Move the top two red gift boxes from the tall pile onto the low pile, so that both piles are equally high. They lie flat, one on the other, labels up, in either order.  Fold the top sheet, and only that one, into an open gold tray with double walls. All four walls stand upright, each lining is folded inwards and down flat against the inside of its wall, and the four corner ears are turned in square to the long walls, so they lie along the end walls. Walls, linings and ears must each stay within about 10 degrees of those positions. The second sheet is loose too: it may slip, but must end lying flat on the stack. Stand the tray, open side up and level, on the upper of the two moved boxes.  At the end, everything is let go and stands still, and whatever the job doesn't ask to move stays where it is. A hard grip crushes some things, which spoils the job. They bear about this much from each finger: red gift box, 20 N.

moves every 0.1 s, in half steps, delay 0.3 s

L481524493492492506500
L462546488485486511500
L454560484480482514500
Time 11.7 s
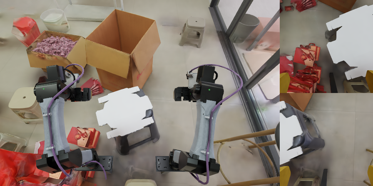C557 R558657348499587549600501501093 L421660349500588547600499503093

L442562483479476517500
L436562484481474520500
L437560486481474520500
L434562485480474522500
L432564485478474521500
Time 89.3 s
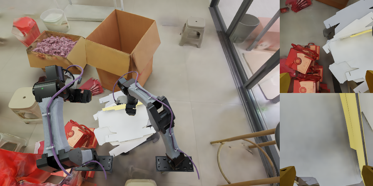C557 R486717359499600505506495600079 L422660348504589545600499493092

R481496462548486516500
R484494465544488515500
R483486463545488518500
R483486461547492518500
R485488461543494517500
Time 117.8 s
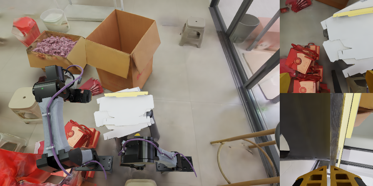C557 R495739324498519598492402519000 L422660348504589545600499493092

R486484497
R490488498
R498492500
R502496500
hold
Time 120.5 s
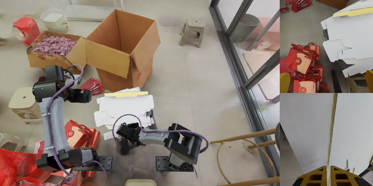C557 R488727332491581558483442579000 L422660348504589545600499493092

R487552468441474496500
R490550467455480499500
R493542469467484502500
R490530475476486504500
R488522483482490506500
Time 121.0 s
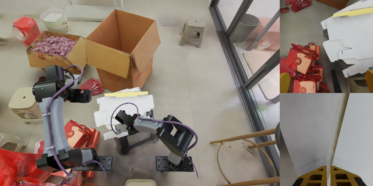C557 R485732334492595530474469591000 L422660348504589545600499493092

R489518485484492506500
R491516487484492506500
R488486499480496514500
R485458511476498521500
R482450537475500527514
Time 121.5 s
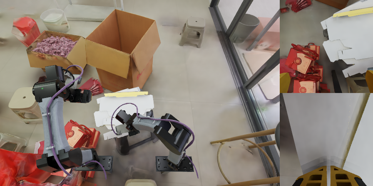C557 R485734332491597524471475592000 L422660348504589545600499493092

R480450555476498531510
R481460559476496531507
R481474559474492529507
R481490557473490526508
R483500558471490526506
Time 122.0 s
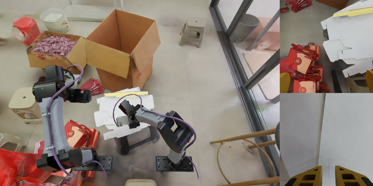C557 R485726341484597519480477595011 L422660348504589545600499493092

R483504533476488523500
R481500536477490525510
R479496542477490527510
R476494562476492529506
R482498547479492526500
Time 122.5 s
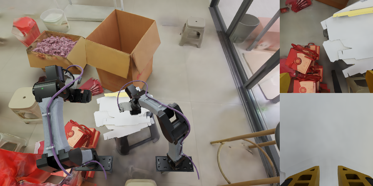C557 R486721357474596514486482597020 L422660348504589545600499493092

R485500542479492528510
R483498541476492529510
R480496561476492531506
R483500543479492528500
R483506541477494527500
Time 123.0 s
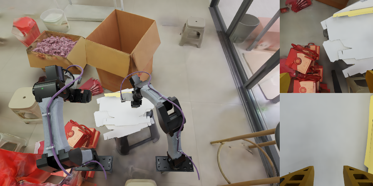C557 R485718371466593509490486599034 L422660348504589545600499493092

R481512536477492527500
R478512548478494530500
R482516529479492526500
R487516519480494524500
R484514515480492522500
